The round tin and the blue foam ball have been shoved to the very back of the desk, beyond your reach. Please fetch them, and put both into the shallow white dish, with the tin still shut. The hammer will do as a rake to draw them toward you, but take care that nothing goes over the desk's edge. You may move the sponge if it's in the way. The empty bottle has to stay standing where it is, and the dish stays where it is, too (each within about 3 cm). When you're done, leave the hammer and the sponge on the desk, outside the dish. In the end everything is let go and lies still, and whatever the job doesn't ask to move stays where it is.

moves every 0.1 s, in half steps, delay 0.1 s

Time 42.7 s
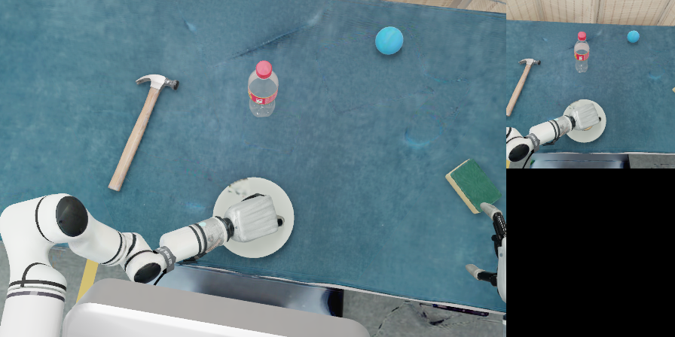C579 R600716260447572545505450587105e604644182 L500770272500600504598499519074e429669264

L500500500500500500522
L500500500500500500517
L500500500500500500505
hold
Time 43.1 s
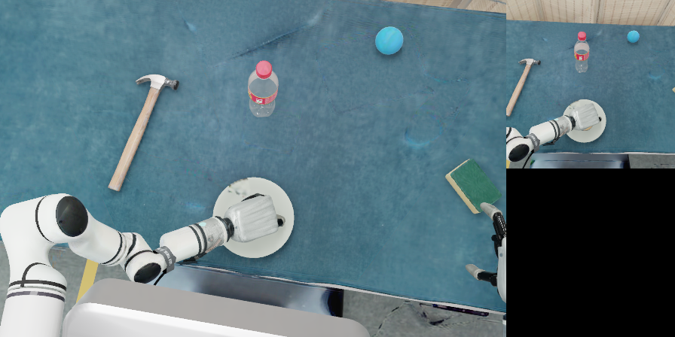C579 R600716260447572545505450587105e604644182 L500770272500600504598499519084e428668264

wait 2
L496466500
L492434503
L468428524500496500500
L442442537502494500500
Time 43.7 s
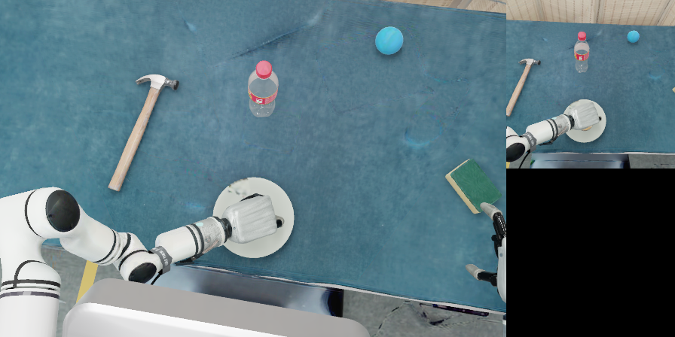C579 R600716260447572545505450587105e604644182 L499762271500600503598500519084e426662266

L405464553502490502500
L382480560500488502500
L369488567502488504500
L367490569502488504500
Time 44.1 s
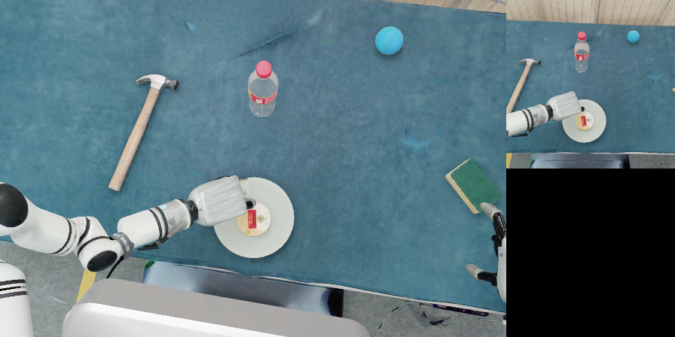C579 R600716260447572545505450587105e604644182 L481755280501600502597499524084e413652265

L365496570502488504500
L365500570505488506500
L367508567504490504500
L371512567504490502500
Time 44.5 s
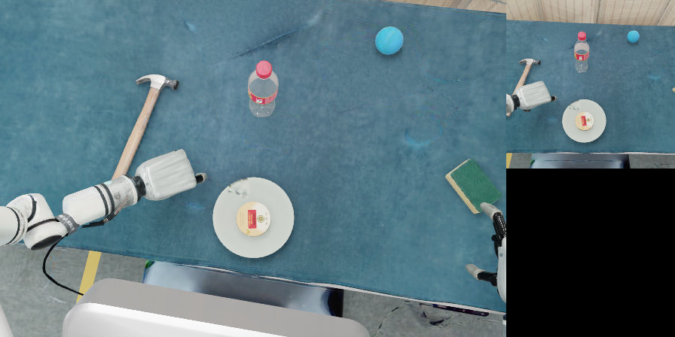C579 R600716260447572545505450587105e604644182 L456754293500600501595500532084e401648260

L374520563504492504500
L387524555502492504500
L416534540502494502500
L441538527
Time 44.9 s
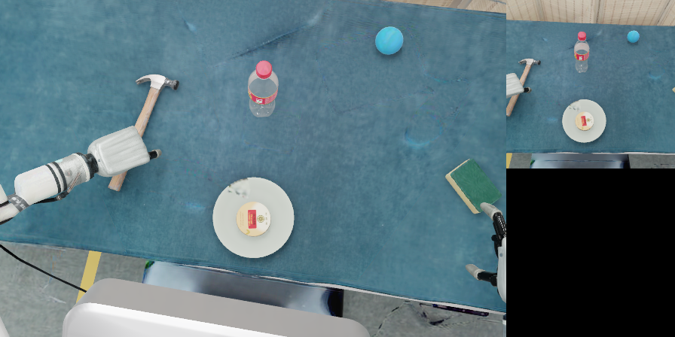C579 R600716260447572545505450587105e604644182 L430759307498600503592500539084e397655258

L473526507
L492510501
hold
hold
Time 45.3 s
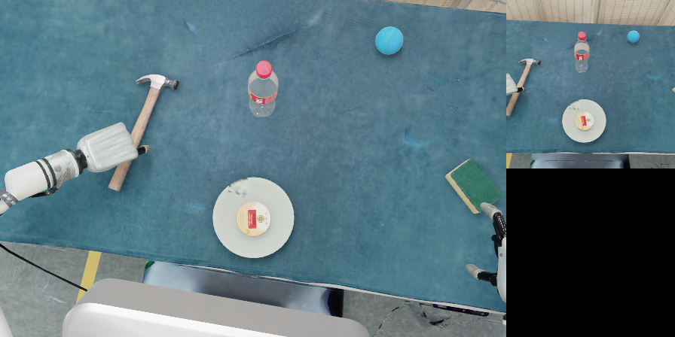C579 R600716260447572545505450587105e604644182 L427762308498600503592500538084e397662256

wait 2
L498520500
L498538500
L506542495
L515536494
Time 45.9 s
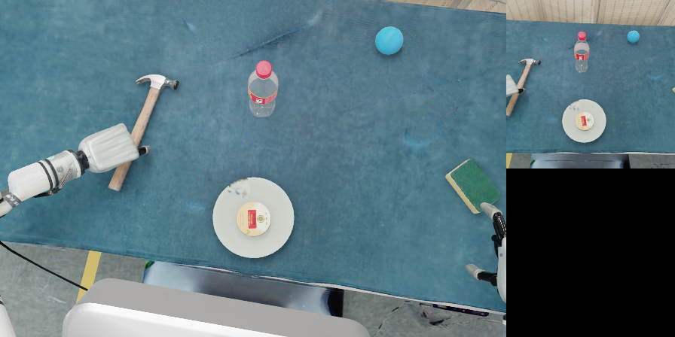C579 R600716260447572545505450587105e604644182 L427767308499600503592500539084e397666256

L535522490500502500500
L551510488500504500500
L563500489500506498500
L562496493500506500500
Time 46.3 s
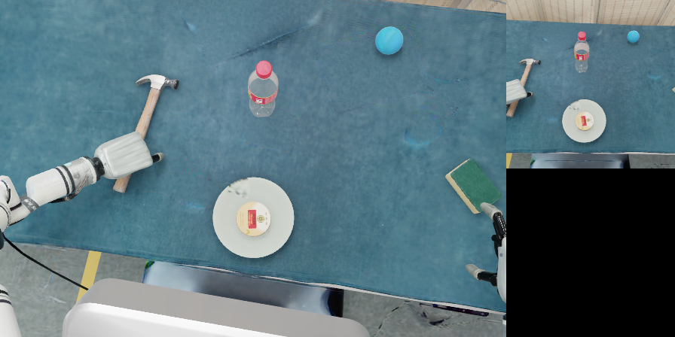C579 R600716260447572545505450587105e604644182 L436771305498600504593500535084e400668257

L562496495500508500500
L563494501500510498500
L563496503500512498500
L565498505500514500500
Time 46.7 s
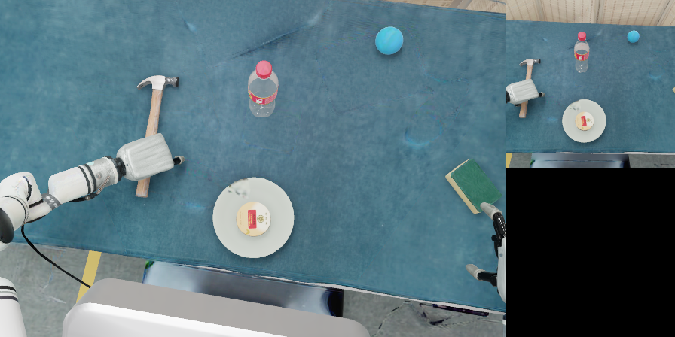C579 R600716260447572545505450587105e604644182 L446771304498600503595500530084e404667259

L557500508500512500500
L551500510502510500500
L545500509502510500500
L543500509500510500500
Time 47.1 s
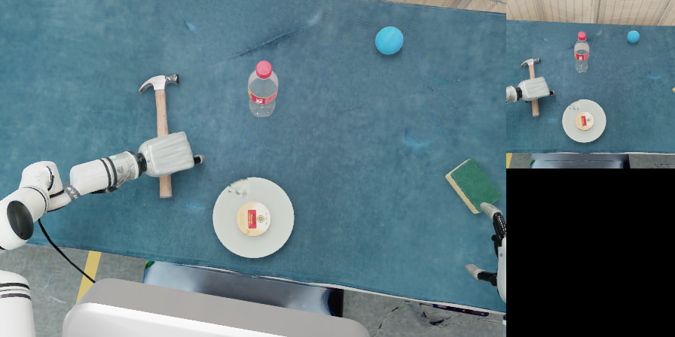C579 R600716260447572545505450587105e604644182 L457771306499600504597500523084e410668261

L515500504500506502500
L490500499
L467502494
L453500493
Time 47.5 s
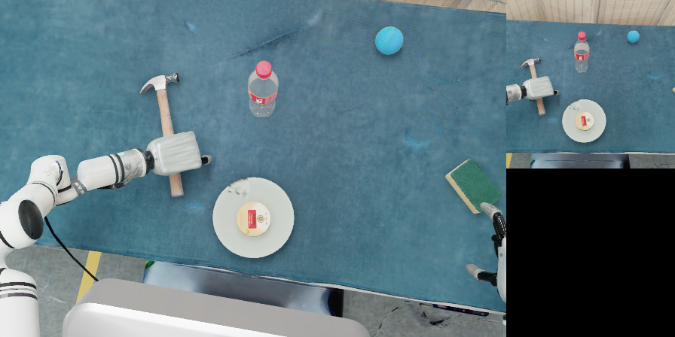C579 R600716260447572545505450587105e604644182 L458771306499600504598500519084e412669262

L468500498
L486498502
L498498502
hold
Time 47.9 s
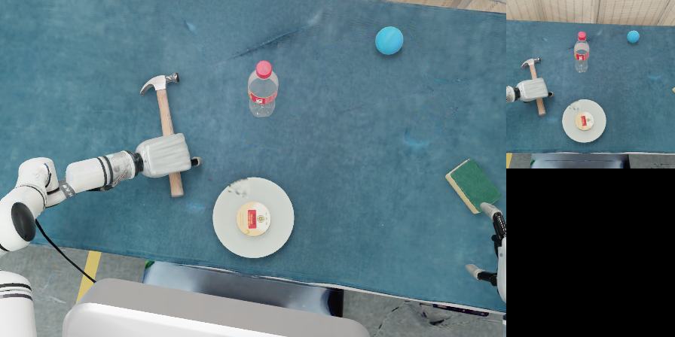C579 R600716260447572545505450587105e604644182 L454771305499600504598501520084e410669261

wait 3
L500500500500502500460
L500502500500502500460
L500504500500500500460
L502506498500500500460
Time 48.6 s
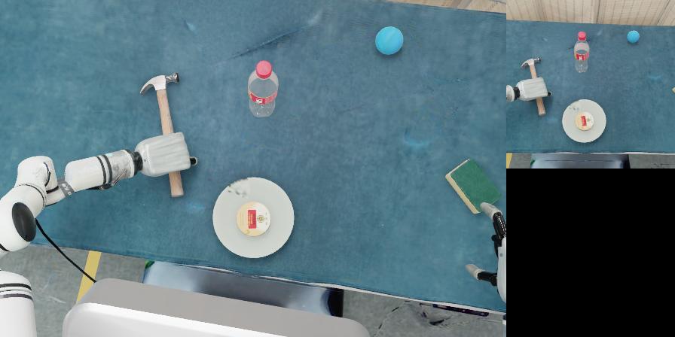C579 R600716260447572545505450587105e604644182 L454771306499600504598501519037e410669261

L500506500500500500474
L500508500500500500482
L500508498500500500482
L500510496498500500482
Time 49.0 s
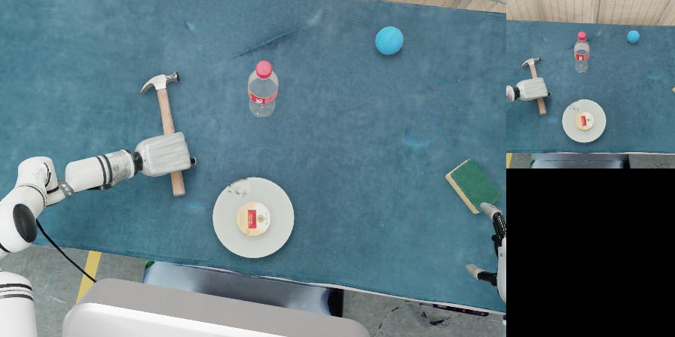C579 R600716260447572545505450587105e604644182 L454771306500600504598499519022e410670260

L500510496
L498510496
L497510494
L497510494
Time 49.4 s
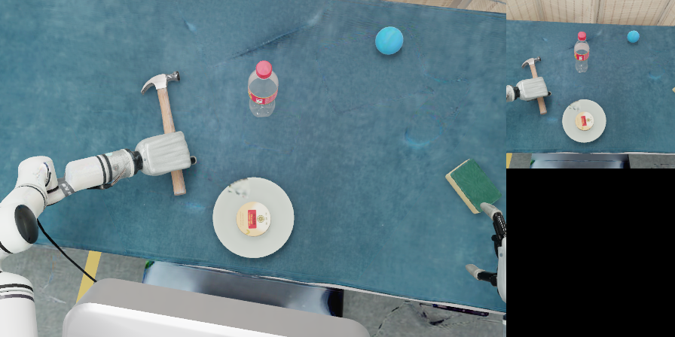C579 R600716260447572545505450587105e604644182 L454771306501600504598499520022e410671260

L497510494
L497510494
L497510494
L497510494
L497510494
L497510494
L497510494500500504522
L497510494500502504522
L497510494496500502514
L500502500498500500505
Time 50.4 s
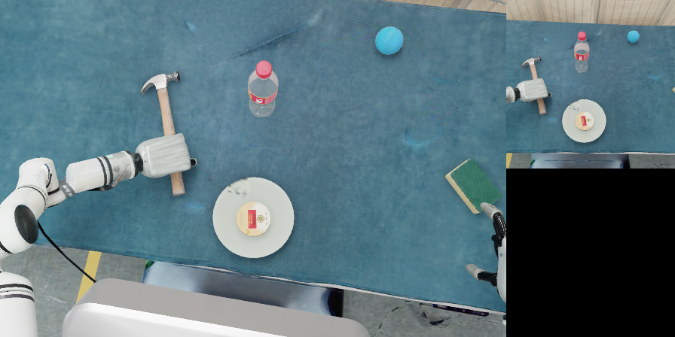C579 R600716260447572545505450587105e604644182 L454772306499600504598500519033e411671260

hold
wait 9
L500502500
hold
hold
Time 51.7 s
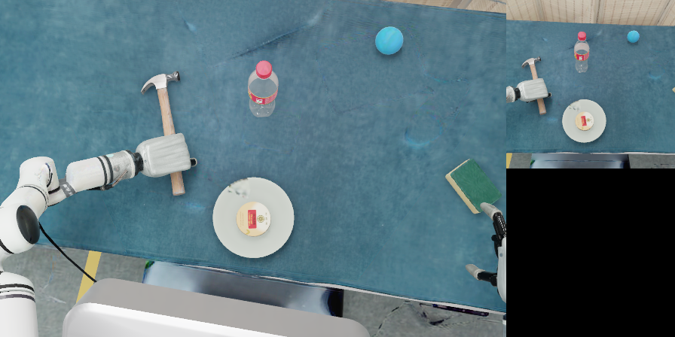C579 R600716260447572545505450587105e604644182 L454773306499600503598500519034e411671260

hold
hold
L500500500500500500464
L500500500500500500464
L500500500500500500478
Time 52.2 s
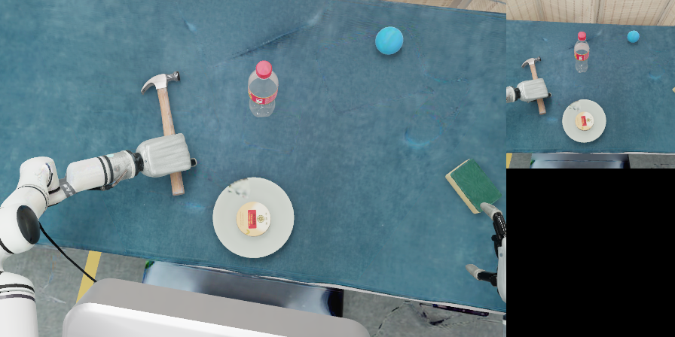C579 R600716260447572545505450587105e604644182 L454773306499600503598500519026e411671260

L500500500500500500478
L500500500500500500478
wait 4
L501500478
L505500453
L508498433
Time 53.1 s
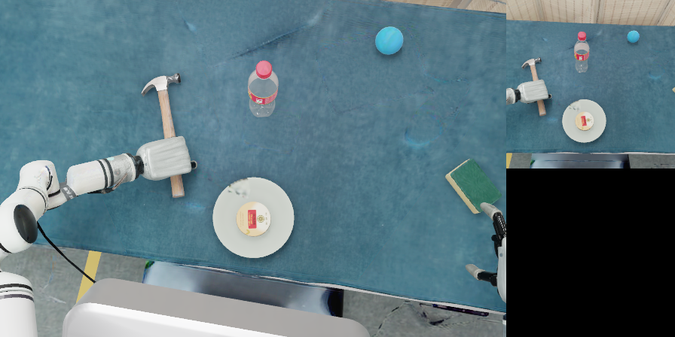C579 R600716260447572545505450587105e604644182 L455773301499600505598500518026e409670260

L506498427498500498490
L508500425
L508500425
L507500423496500500490
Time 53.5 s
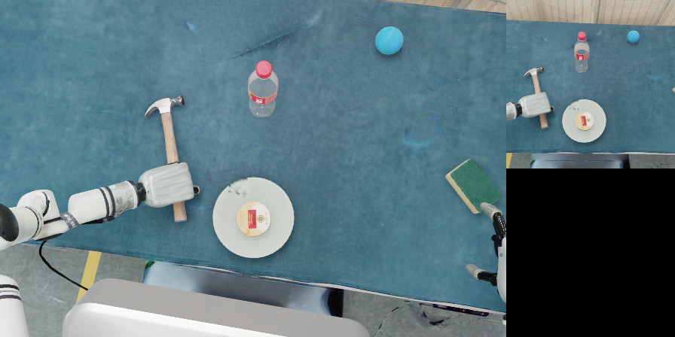C579 R600716260447572545505450587105e604644182 L456773287499600506599500517026e404666259

L508500425
L507500437
L506500443
L502500468
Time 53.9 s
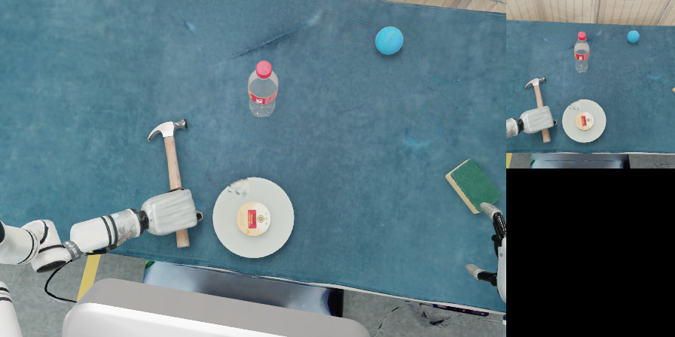C579 R600716260447572545505450587105e604644182 L458773275499600505599500516026e401666258

L499500488
hold
hold
L498496502500500500521
L498494502500500500521
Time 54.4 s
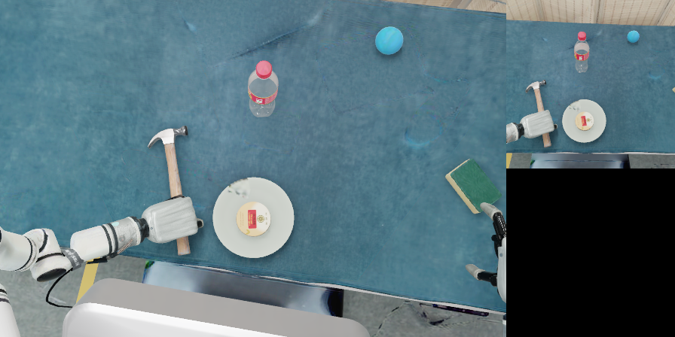C579 R600716260447572545505450587105e604644182 L458773272499600504599500516026e400666257

L495488529500500500517
L492484553500500500506
L487486578
L487490582
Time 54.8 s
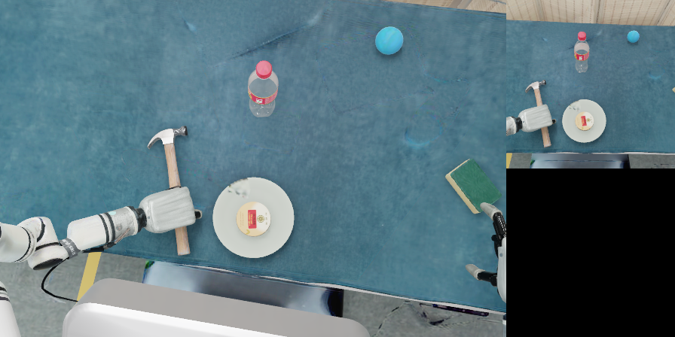C579 R600716260447572545505450587105e604644182 L457771278500600502598500518037e401664259

L488494588
L492498585
L493502577
L494504569502504500500
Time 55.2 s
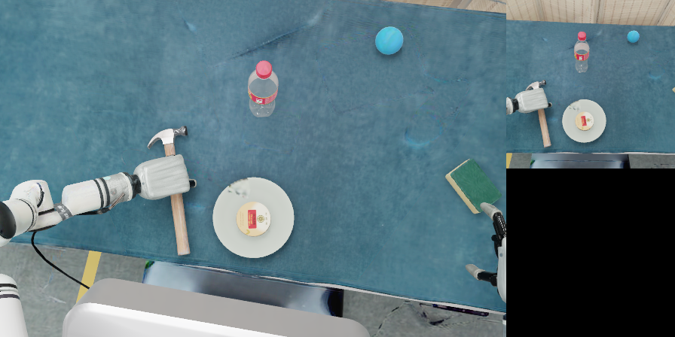C579 R600716260447572545505450587105e604644182 L453770297499600502598500518037e407665261

L497510547
L501512530
L503516510
L500516504
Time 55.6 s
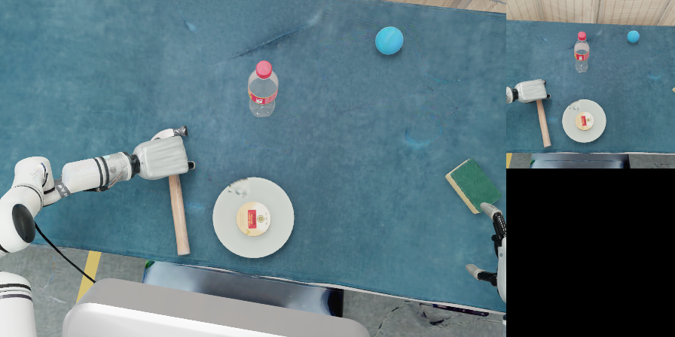C579 R600716260447572545505450587105e604644182 L453771304500600503599500517037e410670260

L502512498
L502504498
hold
hold
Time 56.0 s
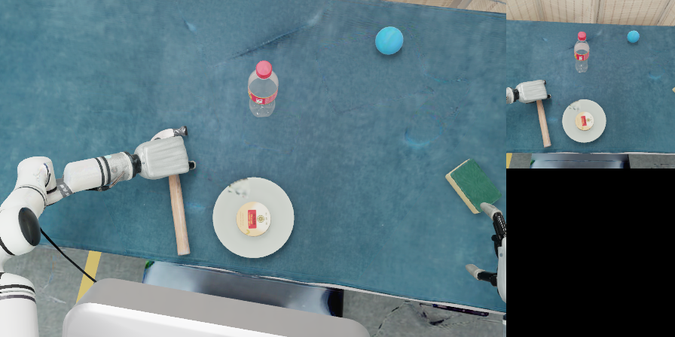C579 R600716260447572545505450587105e604644182 L453773304499600503599500517037e411673260

hold
L500500500500500500461
L500500500500500500461
L500500500500500500483
L500500500500500500483
